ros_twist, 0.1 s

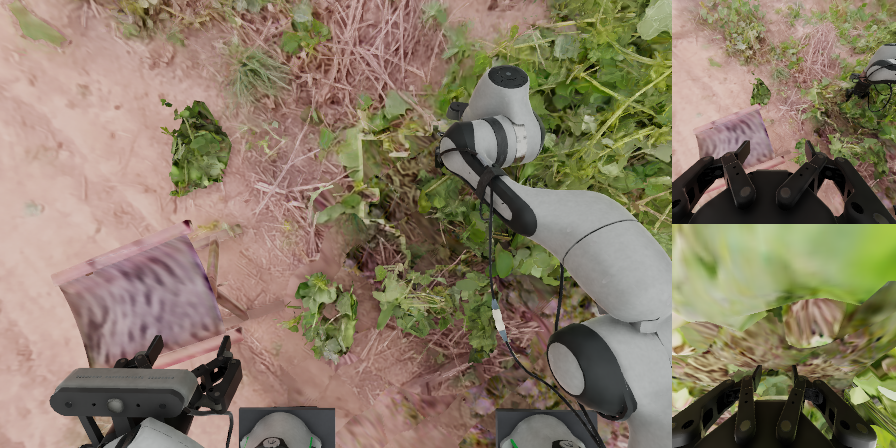R 643 -141 45, -35 1 -94, -17 -98 5, 52. L 344 353 532, 47 1 -88, -1 -100 -1, 89. Camera 487 145 1055, 3 3 -100, -1 -100 -3

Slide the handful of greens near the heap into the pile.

right_twist: {linear: {x: -0.032, y: -0.002, z: -0.004}, angular: {x: 0.01, y: 0.00, z: -0.08}}
right_gripper: {position: 0.052}
left_twist: {linear: {x: 0.000, y: 0.000, z: 0.000}, angular: {x: 0.00, y: 0.00, z: 0.00}}
left_gripper: {position: 0.089}
